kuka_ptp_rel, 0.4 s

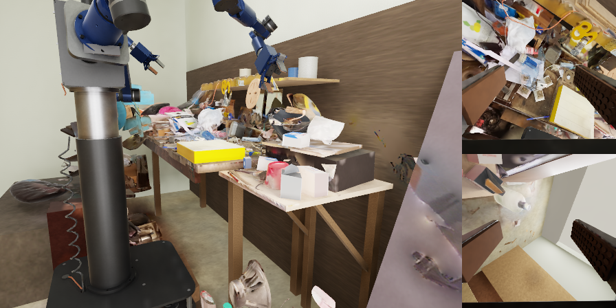R joints 10 82 -31 70 129 22, 483 -380 327, -21 -78 -59, 15 -63 76, 75. L joints -93 -65 -143 101 -130 144, 311 528 445, 77 1 -64, 32 -87 38, 75. Camera -75 -1147 261, 44 88 -18, 89 -45 0

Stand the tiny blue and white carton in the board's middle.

R: PTP_REL {A1 0.22, A2 -4.02, A3 -21.67, A4 7.82, A5 -20.83, A6 21.52}
